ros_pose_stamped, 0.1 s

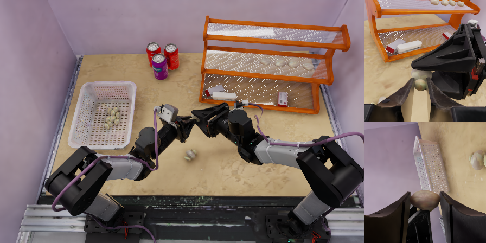R 338 25 156, 74 61 -29, -23 -18 -96, 42. L 320 48 166, 77 -64 2, -63 -75 22, 18. Camera -158 29 963, 51 5 -86, 3 -100 -4
right_pose: {position: {x: 0.3378, y: 0.0252, z: 0.1560}, orientation: {x: -0.725, y: 0.346, z: -0.251, w: 0.540}}
right_gripper: {position: 0.0422}
left_pose: {position: {x: 0.3196, y: 0.0479, z: 0.1665}, orientation: {x: 0.680, y: -0.162, z: 0.641, w: 0.316}}
left_gripper: {position: 0.0176}

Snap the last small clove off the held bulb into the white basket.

right_pose: {position: {x: 0.3495, y: 0.0137, z: 0.1572}, orientation: {x: -0.717, y: 0.361, z: -0.270, w: 0.532}}
right_gripper: {position: 0.0000}
left_pose: {position: {x: 0.2841, y: 0.0966, z: 0.1579}, orientation: {x: 0.696, y: -0.159, z: 0.632, w: 0.301}}
left_gripper: {position: 0.0000}
